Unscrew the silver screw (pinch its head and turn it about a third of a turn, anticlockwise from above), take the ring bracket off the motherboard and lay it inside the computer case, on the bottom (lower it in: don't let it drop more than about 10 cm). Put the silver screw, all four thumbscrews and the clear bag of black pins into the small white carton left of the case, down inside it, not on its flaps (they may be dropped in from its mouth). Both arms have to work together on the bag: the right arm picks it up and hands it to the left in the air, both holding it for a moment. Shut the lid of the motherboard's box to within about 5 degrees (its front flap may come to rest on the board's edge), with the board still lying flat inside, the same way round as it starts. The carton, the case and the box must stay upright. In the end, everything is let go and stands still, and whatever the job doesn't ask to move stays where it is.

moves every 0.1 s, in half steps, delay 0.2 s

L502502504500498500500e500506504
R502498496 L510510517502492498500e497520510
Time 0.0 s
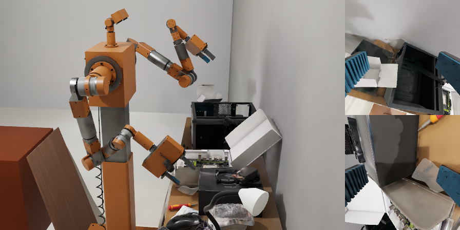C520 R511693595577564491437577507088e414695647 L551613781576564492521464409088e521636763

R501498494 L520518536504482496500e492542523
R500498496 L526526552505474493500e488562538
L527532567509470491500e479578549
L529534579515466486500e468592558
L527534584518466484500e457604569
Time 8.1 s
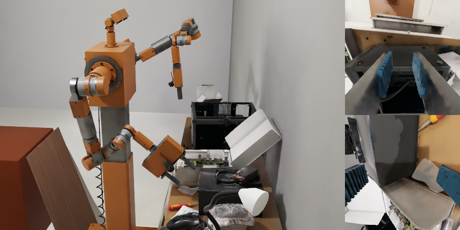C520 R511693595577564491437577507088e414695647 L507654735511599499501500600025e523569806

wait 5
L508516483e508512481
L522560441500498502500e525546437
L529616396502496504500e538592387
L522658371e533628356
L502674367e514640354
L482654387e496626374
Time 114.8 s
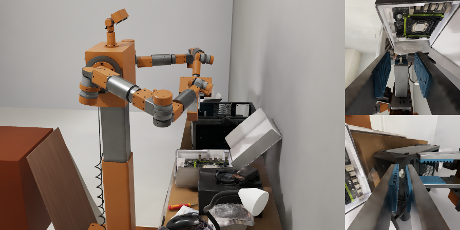C520 R521654676507570571508429570007e487612552 L522654683493571430599500489030e528610813

L497508494502500500492
L497508494502500500492
L497506492500500500495
L499506494
L499506494
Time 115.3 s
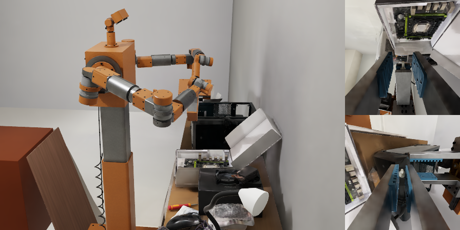C520 R521654676507570571508429570007e487612552 L522656681493571430599500489024e529610811

L500504496
L500504496
L500504496500500500495
L498504496500500500495
L498504498
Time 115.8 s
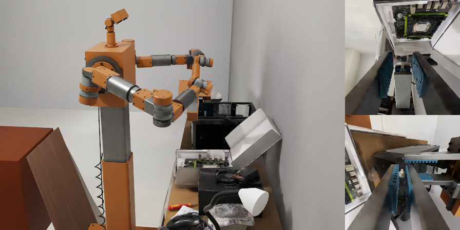C520 R521654676507570571508429570007e487612552 L522657680493571430599500489022e529611810

L500504498
L500504496
L498504496
L500504496
L500504496
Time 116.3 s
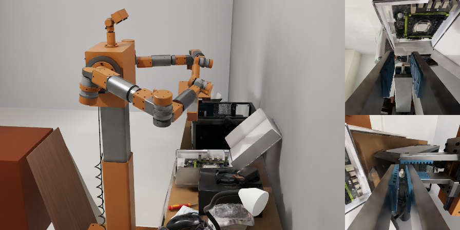C520 R521654676507570571508429570007e487612552 L521658679493571430599499489020e529611809

L500504498
L500504498
L500502496
L498502498500500500480
L500502500500500500480
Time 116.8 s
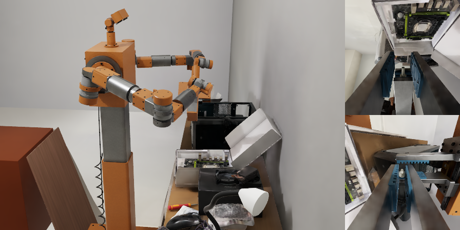C520 R521654676507570571508429570007e487612552 L521659678493571430599500489020e529612808

L500500500500500500489
hold
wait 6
R500500500500500500514
R500500498500500500512
R500500500500500500507
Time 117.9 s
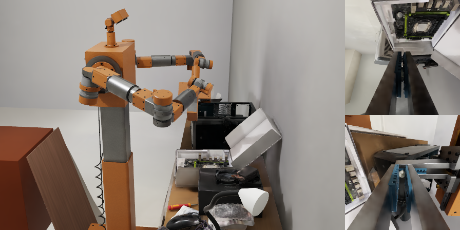C520 R521654676507571571508429570011e487612552 L522659678493571430599500490002e529612808

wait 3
R500496496
R499494494
R501494494
R499494494
R499494494
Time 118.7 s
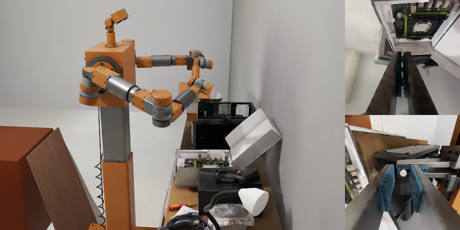C520 R521654676507571571508429570019e486612551 L522659678493571430599500490002e529612808

R500494496
R501490490 L501492508
R500486486 L502484518
R501490490 L503488512
R500496496 L502496504
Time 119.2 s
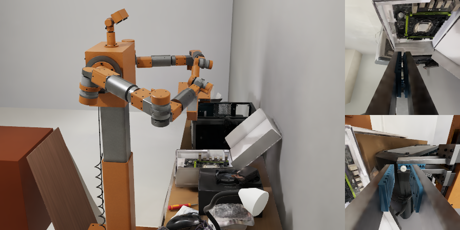C520 R521652673507571571508429570019e485611550 L521658679492571430599500489002e529612808

L500500500
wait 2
L505500506502498502499e500498504
L515506525507490505499e498492514
L528512551513480511499e495484529
L540514576520470516499e492476541
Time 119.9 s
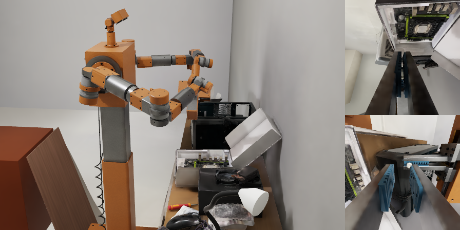C520 R521651673507571571508429570019e485611549 L522658682493572431600502492002e528610812

L549516597524462520499e489470549
L553514615528454521499e486466558
L552510631528446521499e481464562
L549504640528440521499e475464569
L544498644528438521499e473464567
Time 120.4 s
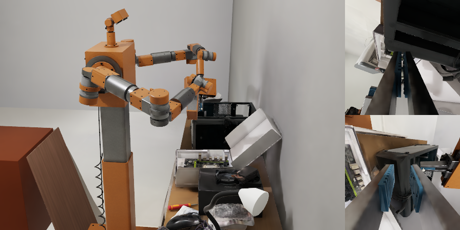C520 R521651673507571571508429570019e485611549 L534662709501586449593518533002e525603824

L538492643524438520499e469466568
L529490640522438518499e467470566
L520488629520442514499e468474558
L510486612517448510499e469478550
L506488594515456508499e474484539
